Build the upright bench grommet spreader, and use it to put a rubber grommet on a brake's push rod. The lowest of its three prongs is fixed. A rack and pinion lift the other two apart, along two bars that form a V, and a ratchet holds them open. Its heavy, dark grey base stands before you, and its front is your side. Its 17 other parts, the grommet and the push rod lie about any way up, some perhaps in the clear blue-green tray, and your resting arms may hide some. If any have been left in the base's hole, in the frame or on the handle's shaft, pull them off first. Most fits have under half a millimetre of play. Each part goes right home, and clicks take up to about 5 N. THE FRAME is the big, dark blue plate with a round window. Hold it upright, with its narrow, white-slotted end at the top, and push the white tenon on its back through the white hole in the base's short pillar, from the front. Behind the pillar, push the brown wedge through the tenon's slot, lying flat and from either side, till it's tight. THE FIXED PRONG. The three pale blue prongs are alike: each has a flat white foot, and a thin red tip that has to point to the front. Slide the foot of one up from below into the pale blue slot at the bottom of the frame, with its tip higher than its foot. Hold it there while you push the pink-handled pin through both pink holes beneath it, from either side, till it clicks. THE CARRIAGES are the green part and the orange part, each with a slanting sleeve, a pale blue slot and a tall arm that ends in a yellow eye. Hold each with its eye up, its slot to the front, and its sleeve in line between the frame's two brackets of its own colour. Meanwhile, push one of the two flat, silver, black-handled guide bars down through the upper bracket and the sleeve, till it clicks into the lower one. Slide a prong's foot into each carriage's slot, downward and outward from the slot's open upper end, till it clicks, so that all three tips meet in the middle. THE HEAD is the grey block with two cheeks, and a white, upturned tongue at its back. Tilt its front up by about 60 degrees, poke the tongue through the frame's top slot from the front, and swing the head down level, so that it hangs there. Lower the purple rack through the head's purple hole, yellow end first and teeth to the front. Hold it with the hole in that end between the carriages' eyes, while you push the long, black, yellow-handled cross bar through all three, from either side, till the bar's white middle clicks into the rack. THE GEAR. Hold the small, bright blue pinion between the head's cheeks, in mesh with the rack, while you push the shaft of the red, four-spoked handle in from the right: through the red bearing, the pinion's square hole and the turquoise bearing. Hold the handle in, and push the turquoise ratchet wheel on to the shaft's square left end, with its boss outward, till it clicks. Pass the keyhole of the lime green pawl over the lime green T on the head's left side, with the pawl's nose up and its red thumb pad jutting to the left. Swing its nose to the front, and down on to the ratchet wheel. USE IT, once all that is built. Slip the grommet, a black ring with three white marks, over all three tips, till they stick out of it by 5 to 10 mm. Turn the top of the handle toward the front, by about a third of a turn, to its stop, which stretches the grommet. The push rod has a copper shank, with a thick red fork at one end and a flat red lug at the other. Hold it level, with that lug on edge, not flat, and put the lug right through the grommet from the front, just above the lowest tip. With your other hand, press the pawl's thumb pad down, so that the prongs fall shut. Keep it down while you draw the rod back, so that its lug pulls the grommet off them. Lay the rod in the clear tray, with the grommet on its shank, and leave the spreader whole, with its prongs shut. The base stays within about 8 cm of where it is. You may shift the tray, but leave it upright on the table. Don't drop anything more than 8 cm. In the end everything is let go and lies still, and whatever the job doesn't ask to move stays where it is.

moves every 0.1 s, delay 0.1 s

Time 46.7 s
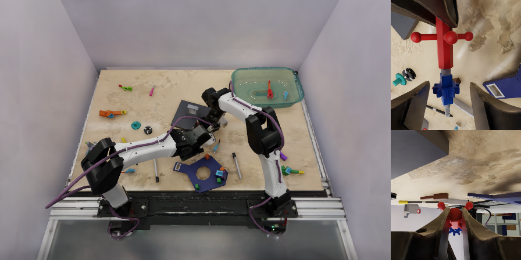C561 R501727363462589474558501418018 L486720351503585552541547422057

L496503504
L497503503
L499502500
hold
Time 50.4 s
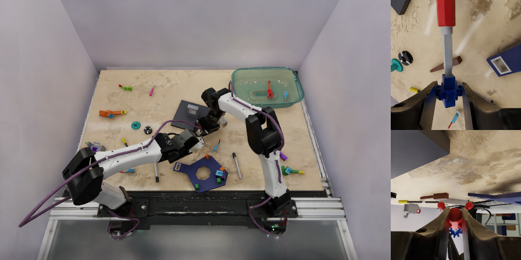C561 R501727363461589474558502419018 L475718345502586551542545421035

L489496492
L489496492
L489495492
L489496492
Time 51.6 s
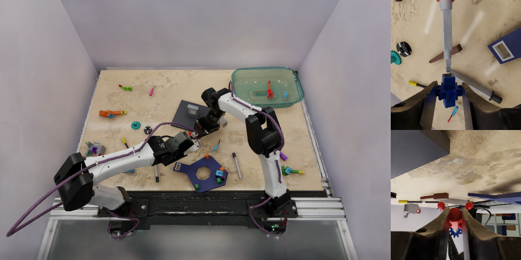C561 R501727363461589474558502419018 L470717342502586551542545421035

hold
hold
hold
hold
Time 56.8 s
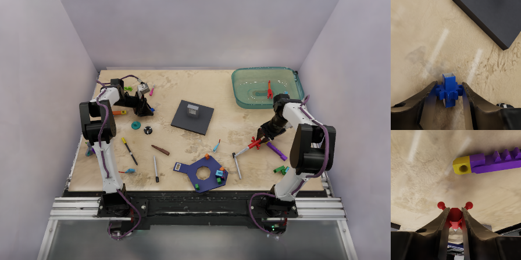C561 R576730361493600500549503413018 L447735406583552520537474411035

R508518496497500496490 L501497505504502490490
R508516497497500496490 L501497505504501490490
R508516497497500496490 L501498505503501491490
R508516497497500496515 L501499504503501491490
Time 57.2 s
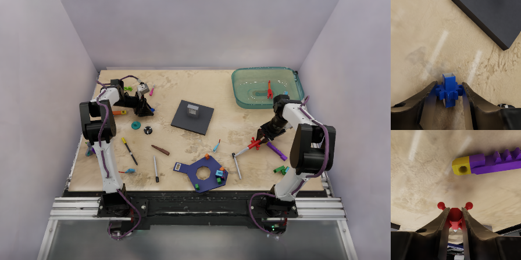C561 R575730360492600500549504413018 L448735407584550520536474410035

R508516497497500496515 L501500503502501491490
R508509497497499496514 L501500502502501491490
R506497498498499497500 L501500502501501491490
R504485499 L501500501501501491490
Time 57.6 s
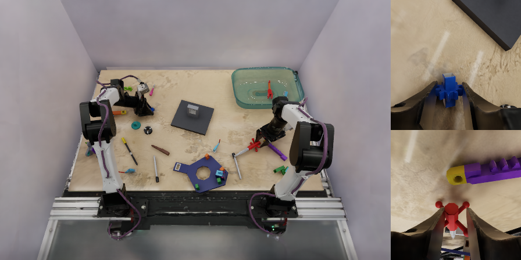C561 R577734360495600497550500413032 L448735407584550520536475410035

R503478500 L501500501501501491490
R502478502 L501500501501501491515
R501481501 L501500501501501492515
R501484499 L501500501501501495515
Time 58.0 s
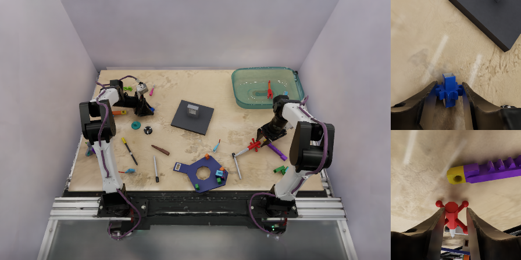C561 R578732360496600497550499413032 L448735407587546520535474410040

R500486499 L500502501
R500486500 L500503501
R500486501 L500503501
R500487501 L500503501
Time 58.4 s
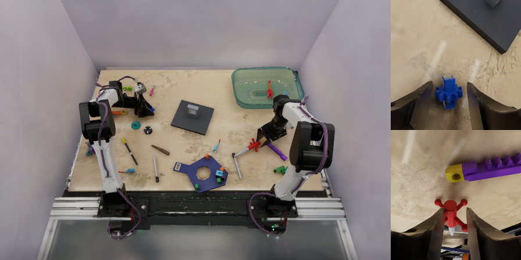C561 R578731360496600496550499413032 L448734407589541520533473410048

R500490501 L494500500
R500495500 L489498498
L486496497
L485495495
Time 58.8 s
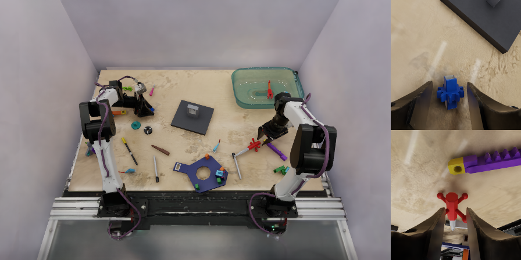C561 R578728360496600498550500414032 L448734408589542520532474409048

L484493494
R500502501 L485492494
R500502501 L488491494
R500502501 L490490494
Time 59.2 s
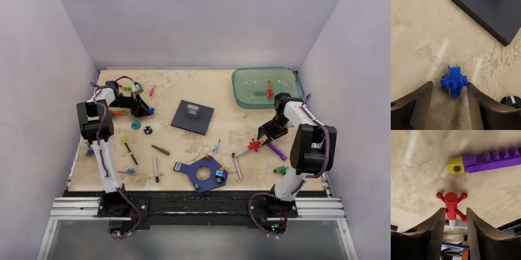C561 R578728360496600498550500414032 L443734408588543521533475409049

R500502501 L492489494
L494489495
L497489497
L498489498
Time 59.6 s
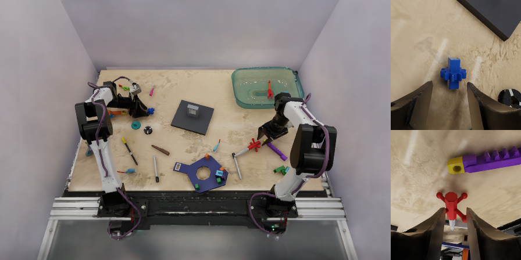C561 R578728360496600498550500414032 L441734407588544520533475409049

L499489498
L499489499
L499490499
L499490500
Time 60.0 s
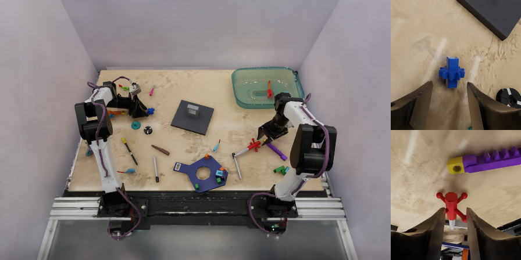C561 R578728360496600498550500414032 L441734406588544520533474409049

L500492500
L500492501
L501492501
L501492501
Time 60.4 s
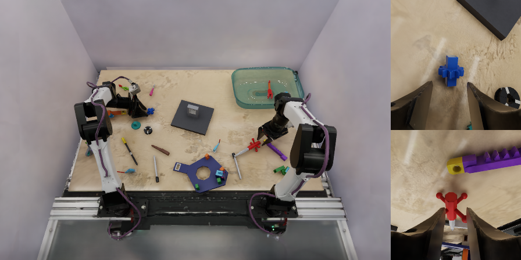C561 R578728360496600497550500414032 L441734406588544520534473410049

L501492502
L501493502
L501493502
L501494502
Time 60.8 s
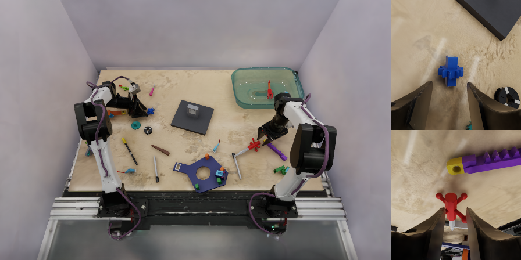C561 R578728360496600497550500414032 L441733406588544520534473410049

L501496501
L501498501
hold
hold
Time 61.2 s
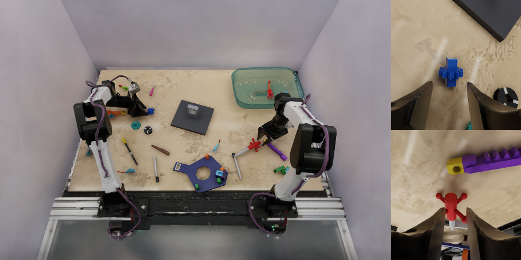C561 R578728360496600497550500414032 L440732406588544520534474409049

hold
L497493498499500499500
L493485495
L497479484491497501500
L502476472484495502500
L512478462478493504500
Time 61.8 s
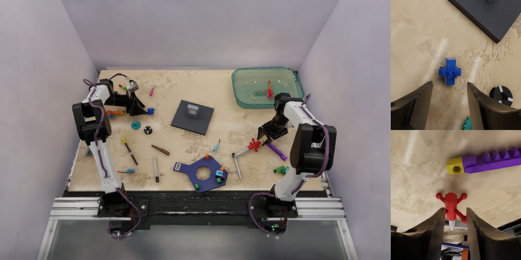C561 R578728360496600497550500414032 L439727406588543521535473410049

L519486454472492506500
L523499450468491507500
L527508449467490508500
L527512449466489509500
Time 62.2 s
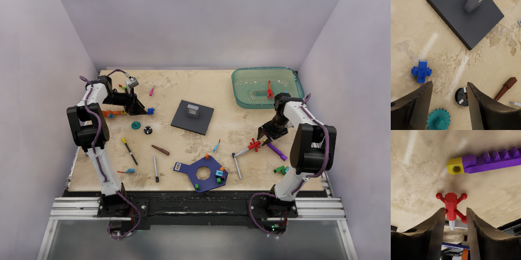C561 R578728360496600497550500414032 L444717395586548519541458419049

L524512452468487511500
L522510457471486512506
L521511458472486512506
L522512459472485513507
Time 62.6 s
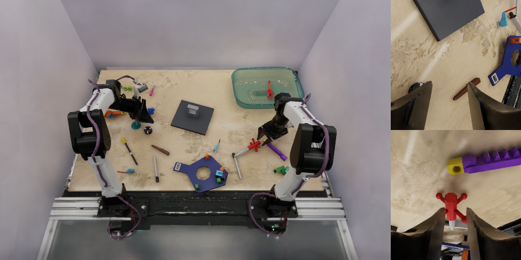C561 R578728360496600497550500414032 L453715381581557512550441437052

L522514460472485513500
L522515460472484514505
L522515460473483515500
L522514461474483516505
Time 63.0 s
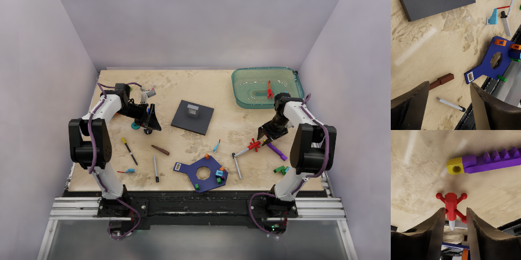C561 R578728360496600497550500414032 L461714368576565506561433458059

L523513462475483517500
L524513464476482518500
L523514464476481519500
L523514464477481521500
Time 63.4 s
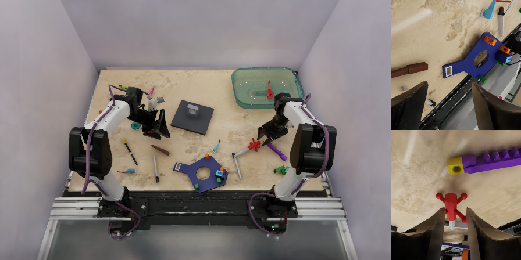C561 R578728360496600497550500414032 L470712357568574499572433480062

L523513464477480522500
L513515474483484518500
L511515472483483519500
L511514470483482521500
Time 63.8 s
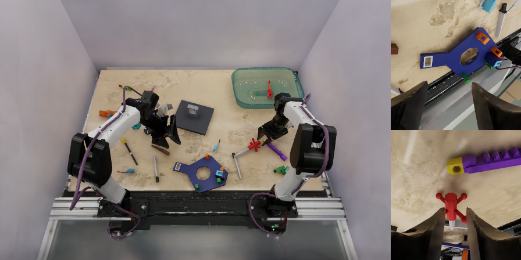C561 R578728360496600497550500414032 L480710347559581495581441500062

L508515475486485519500
L512513469487485521500
L512511471489483522500
L508512476491484521500
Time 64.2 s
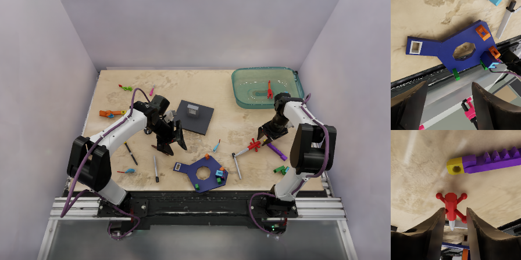C561 R578728360496600497550500414032 L486709339550586490586452515062

L512509473493484521500
L512508475494481522500
L510508480496483520500
L512512478499483520500
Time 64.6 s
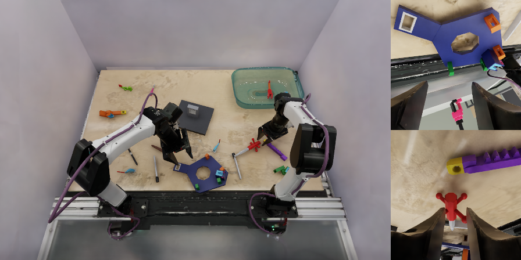C561 R578728360496600497550500414032 L492709329538592487590467528062

L509518483501482519500
L508521483502483519500
L504520489503486516500
L499525498503488513500
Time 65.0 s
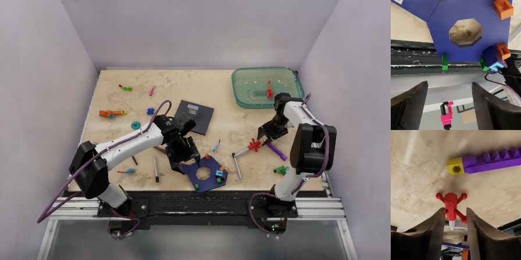C561 R578728360496600497550500414032 L497709320529595487590477538062

L495529504503491511500
L494533505504494510500
L494534504504496509500
L495533504504497508500
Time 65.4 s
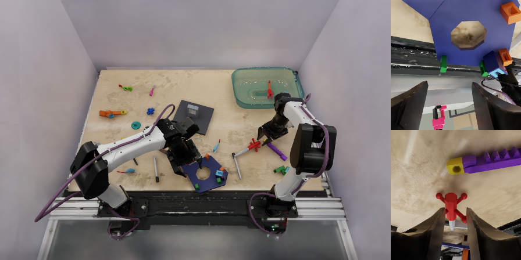C561 R578728360496600497550500414032 L498712319526596489588481544062

L496531504504498508500
L496531504504498508500
L496531504503498508500
L495531503503498509500
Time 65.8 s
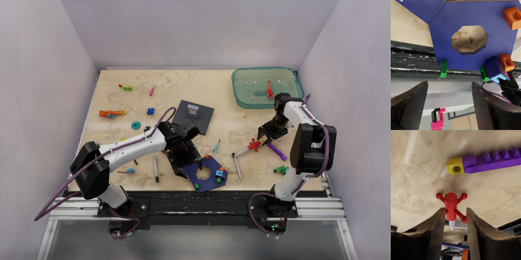C561 R578728360496600497550500414032 L499715319526596490587481545062

L494529504503498509500
L494527503503499509500
L493526503502499509500
L492526503502499509500
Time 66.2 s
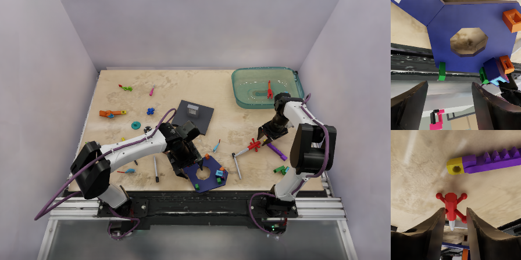C561 R578728360496600497550500414032 L499716319527596491587480546062

L492526503502499509500
L492526503502499509500
L492523502502499509500
L495514503502499506500
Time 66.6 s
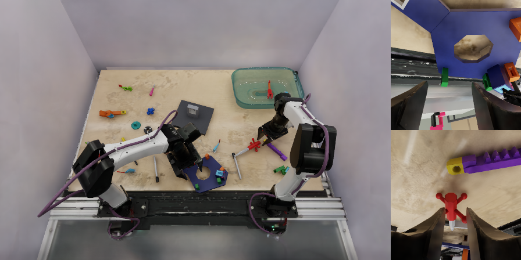C561 R578728360496600497550500414032 L498720319523597491587484546062

L497505504503500503500
L499500503
hold
hold
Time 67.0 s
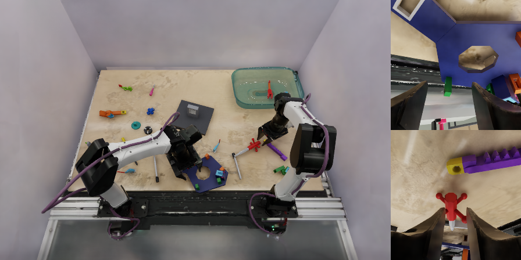C561 R578728360496600497550500414032 L497722320519598493588486546062

hold
L500498499
L500498499
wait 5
L502508499
L503517498
L503518499
L503521498
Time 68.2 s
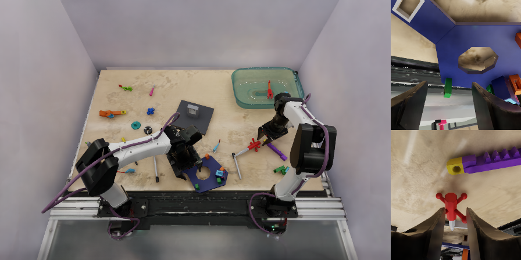C561 R578728360496600497550500414032 L497724320519598494588486546062

L504519500
L504517500500500498495
L504517500500499498495
L504517499500499499492
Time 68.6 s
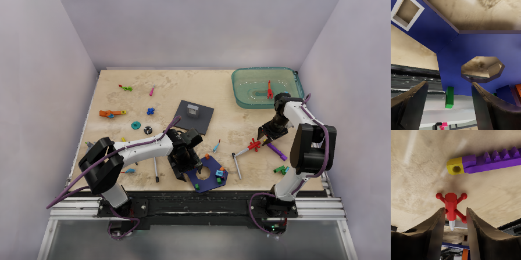C561 R578728360496600497550500414032 L498728319518598493588487545060

L505516500
L505515500
L504515500
L503514500
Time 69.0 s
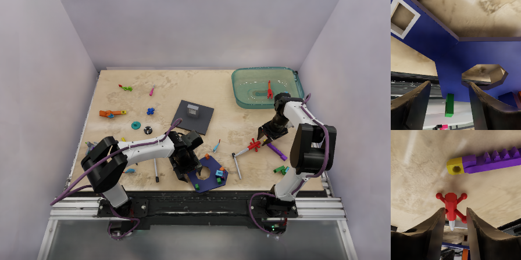C561 R578728360496600497550500414032 L498731319518598493588486545054

L503514499
L503513499
L503512499
L502510500
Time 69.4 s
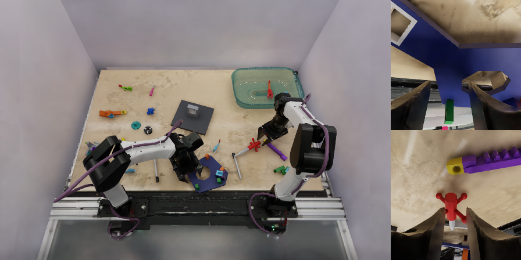C561 R578728360496600497550500414032 L499734319519598493588486545054

L502508500
L501507499
L500506499
L500506499
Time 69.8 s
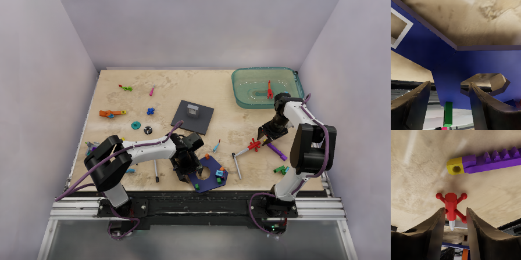C561 R578728360496600497550500414032 L499734319519598494588486545054

L500506499
L500506499
L500504499
hold
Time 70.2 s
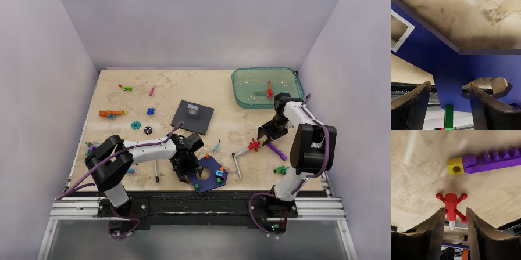C561 R578728360496600497550500414032 L499736319519598493588486546054

hold
hold
hold
hold
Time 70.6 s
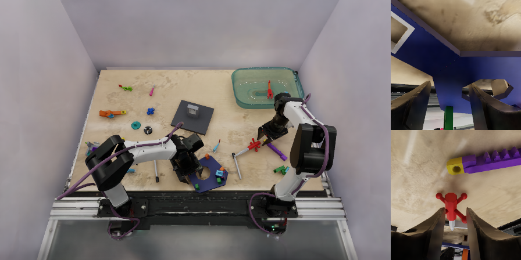C561 R578728360496600497550500414032 L499736319519598493588486546054

L500499500500501500460
L500499500500501500460
L500499500500500500460
L499500500500500500466
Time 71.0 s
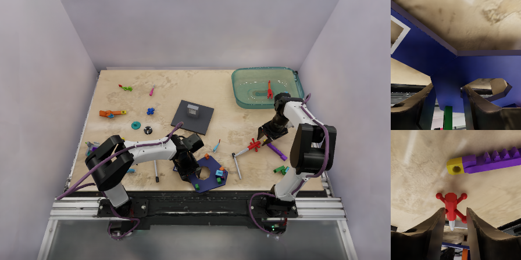C561 R578728360496600497550500414032 L500736319520598493588486546036

L499500500500500500466
L499500500500500500466
L499494500
L499489500
L498484500
L499478500
L500479501
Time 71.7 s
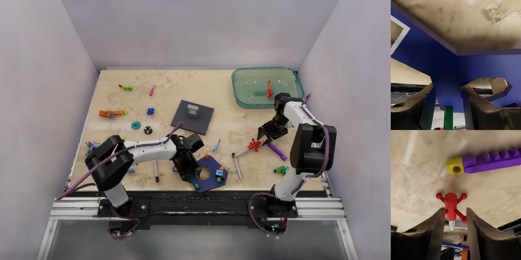C561 R578728360496600497550500414032 L499736319519598493588486546034

L501481502501500499467
L504483504502500498468
L506484505503500497468
L507484506503500497490
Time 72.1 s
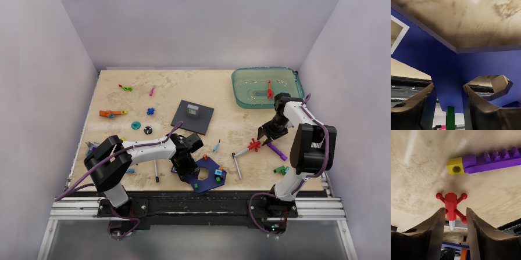C561 R578728360496600497550500414032 L498735317516598491588490546034

L507484506503500496490
L508485506503500496490
L508488505503500496490
L505494503502500497490
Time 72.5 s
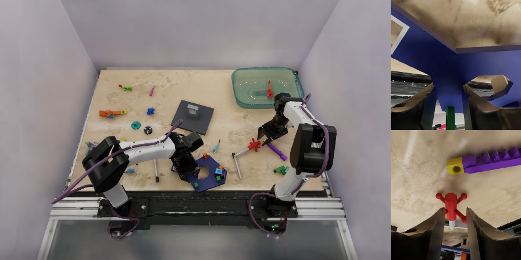C561 R578728360496600497550500414032 L498731318518598492588488546034

L502500501
L500502500
L500502500
L500502500
L500502500
L500502500
L500502500
L500502500
L500502500
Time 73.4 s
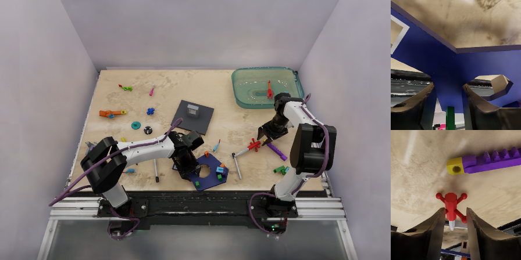C561 R578728360496600497550500414032 L499730319519598494588485546034

L499502499
L498503499
L498503499
L498502499
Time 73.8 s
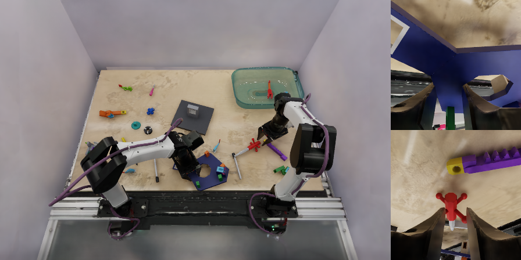C561 R578728360496600497550500414032 L500730319520598494588485546034

L498501499
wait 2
R499504500498501503500
R497507500497501505500
R496511500496501507500
R495511501496501509500
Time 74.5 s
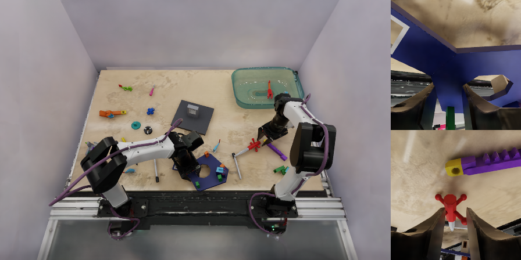C561 R578730359494600495550498413032 L499730319520598494588485546034

R494510502497500509500
R493508503498500509500
R494506505499499508500
R494505506500500508500
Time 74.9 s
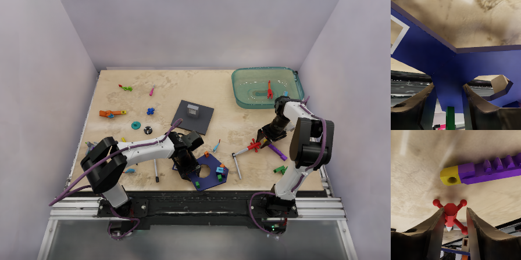C561 R577733358488599489548496413032 L499730319520598494588485546034

R494505507500500508500
R495504507500500508500
R496502508501500506500
R497499508502499504500
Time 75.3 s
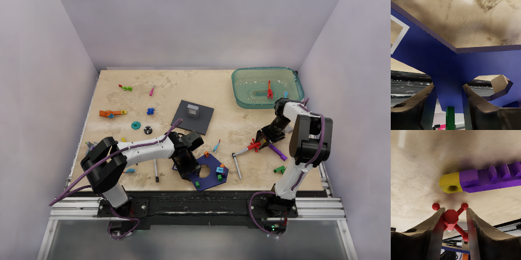C561 R576736358483598486548496412032 L499731319520598494588485546034

R497496510504499503500
R498496510504499502500
R498496509504500502500
R498496509503500502500
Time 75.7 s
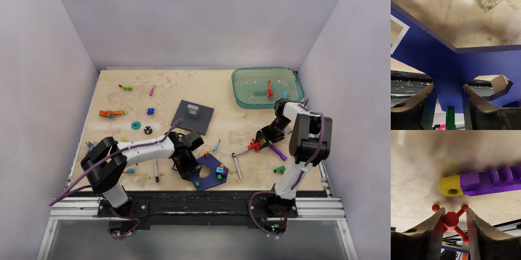C561 R575737358481597486548497413032 L499731319520598494588485546034

R498496508503500502500
R499497506
R500499502
hold
